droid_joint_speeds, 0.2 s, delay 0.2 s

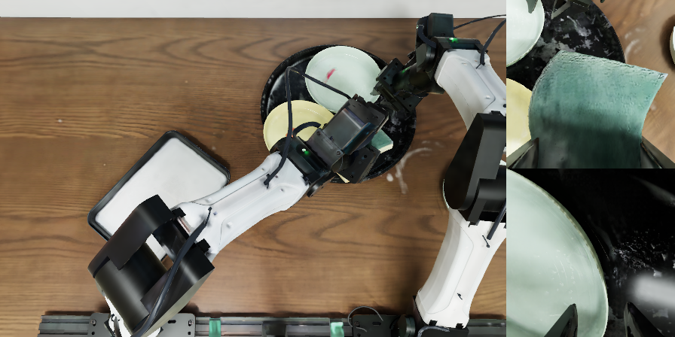R joints -5 133 106 -50 -14 38, 503 -247 43, 23 23 -95, -60 -73 -32, 30. L joints -49 111 80 -13 5 -12, 335 -159 136, 40 -58 -71, -67 -71 20, 54. Camera 64 36 789, 33 1 -94, 1 -100 -1

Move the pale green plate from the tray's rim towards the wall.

[0.01, 0.05, 0.01, 0.04, 0.00, 0.01, 0.67, 0.00, 0.00, 0.00, 0.00, 0.00, 0.00, 0.52]
